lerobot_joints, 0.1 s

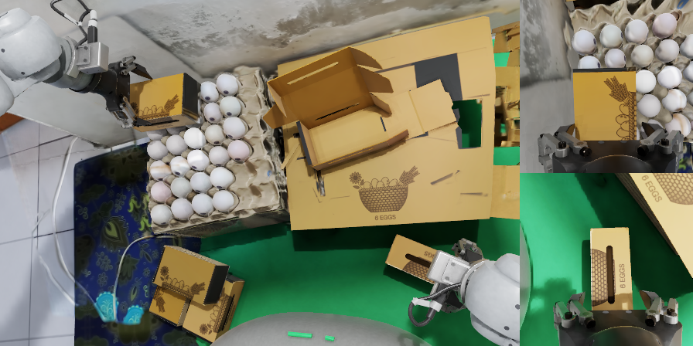R joints -17 32 -61 100 32 -39 -17, 316 -198 103, 9 25 -97, 94 -33 0, 79. L joints -42 -55 116 -60 -46 12 50, 606 364 297, 10 1 -100, -99 -9 -10, 95. Camera 317 -200 974, 18 40 -90, 9 -92 -39
{"right_j1.pos": -17.2, "right_j2.pos": 32.1, "right_j3.pos": -61.4, "right_j4.pos": 99.8, "right_j5.pos": 31.7, "right_j6.pos": -39.0, "right_j7.pos": -16.6, "right_grip.pos": 82, "left_j1.pos": -42.1, "left_j2.pos": -54.8, "left_j3.pos": 116.0, "left_j4.pos": -59.6, "left_j5.pos": -46.0, "left_j6.pos": 12.1, "left_j7.pos": 49.7, "left_grip.pos": 99}

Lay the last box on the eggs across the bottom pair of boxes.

{"right_j1.pos": -16.0, "right_j2.pos": 32.7, "right_j3.pos": -63.7, "right_j4.pos": 99.0, "right_j5.pos": 32.4, "right_j6.pos": -38.2, "right_j7.pos": -15.5, "right_grip.pos": 81, "left_j1.pos": -41.5, "left_j2.pos": -55.1, "left_j3.pos": 115.7, "left_j4.pos": -59.1, "left_j5.pos": -46.2, "left_j6.pos": 11.9, "left_j7.pos": 49.3, "left_grip.pos": 100}
